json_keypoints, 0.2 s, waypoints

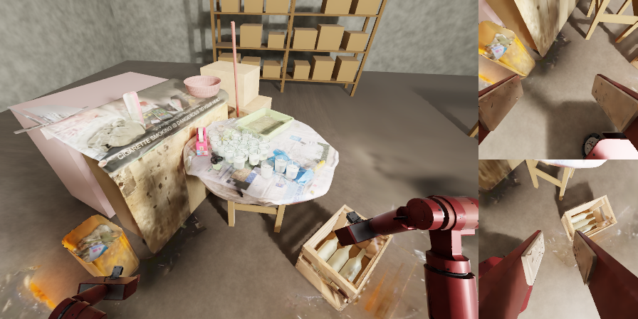R 580 -340 193, 42 2 -91, 26 -96 10, 29. L 545 401 -39, 59 0 -80, -1 -100 -1, 74. Base. Camera 220 -2 762, 79 0 -62, 0 -100 1
{"right": {"points": [529.5, -341.9, 302.1, 573.3, -316.2, 190.6, 586.3, -363.5, 195.7]}, "left": {"points": [474.1, 399.9, 57.5, 545.1, 353.5, -39.5, 545.6, 447.5, -38.5]}, "base": [0.0, 0.0, 0.000]}

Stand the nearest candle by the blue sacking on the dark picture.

{"right": {"points": [529.4, -341.9, 302.1, 573.3, -316.1, 190.6, 586.3, -363.6, 195.8]}, "left": {"points": [474.3, 400.1, 57.7, 545.4, 354.2, -39.3, 545.8, 447.1, -38.4]}, "base": [9.5, -2.9, 0.011]}
